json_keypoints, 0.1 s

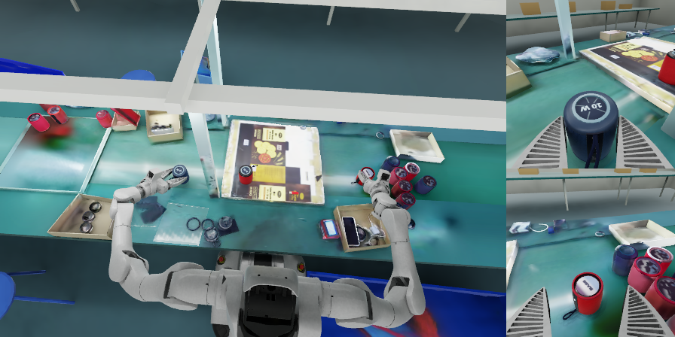R 638 -506 164, 79 -19 -59, -23 -97 1, 114. L 586 475 98, 73 -44 -53, -52 -86 -1, 77. Camera -106 44 1336, 53 3 -85, 9 -100 2
{"right": {"points": [543.1, -482.7, 233.9, 652.9, -440.5, 163.0, 622.3, -570.7, 164.3]}, "left": {"points": [498.6, 527.4, 160.6, 560.9, 433.4, 97.1, 611.4, 516.5, 97.9]}}

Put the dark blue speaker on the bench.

{"right": {"points": [543.2, -482.6, 234.0, 653.1, -439.8, 163.0, 622.2, -571.3, 164.4]}, "left": {"points": [450.1, 512.0, 164.3, 519.2, 433.0, 99.7, 550.0, 480.0, 99.6]}}
